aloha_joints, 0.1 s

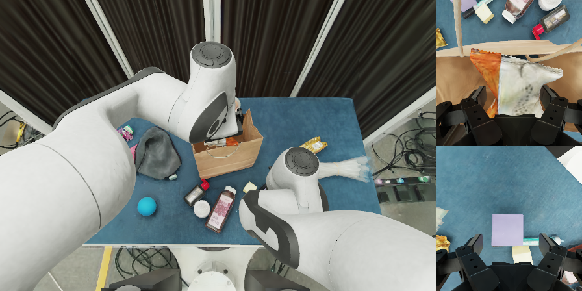R joints -7 -7 16 -165 5 158 98, 347 -203 89, 0 0 -100, -65 76 0, 76. L joints -29 6 0 -120 1 129 92, 500 -28 241, 4 -2 -100, -24 97 -3, 72. Camera 182 -44 885, 39 2 -92, 2 -100 -2
[-0.503, 0.106, -0.006, -2.103, 0.010, 2.254, 1.603, 0.85, -0.123, -0.122, 0.288, -2.880, 0.094, 2.760, 1.719, 0.89]

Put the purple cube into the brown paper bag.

[-0.504, 0.157, -0.007, -2.121, 0.009, 2.311, 1.597, 0.41, -0.145, -0.033, 0.288, -2.859, 0.040, 2.827, 1.764, 0.89]
